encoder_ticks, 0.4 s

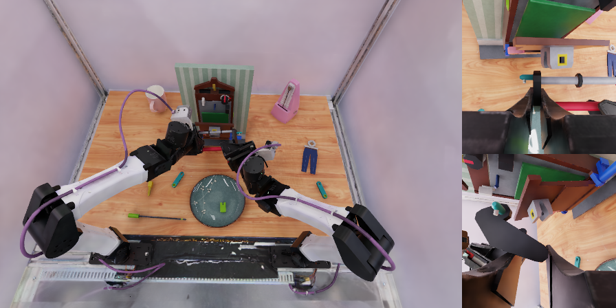R joints 47 73 34 28 26 79, 314 -43 217, 93 33 -17, -6 -32 -94, 30. L joints -40 83 60 -7 -16 -32, 346 48 203, 81 -33 -49, -16 -92 35, 8. Camera -120 -49 917, 50 -1 -86, 1 -100 2
2579,2882,2435,2371,2348,2947,30,1590,2990,2735,1963,1869,1679,8

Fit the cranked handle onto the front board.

2578,2880,2427,2371,2343,2948,30,1589,2991,2740,1962,1861,1676,0
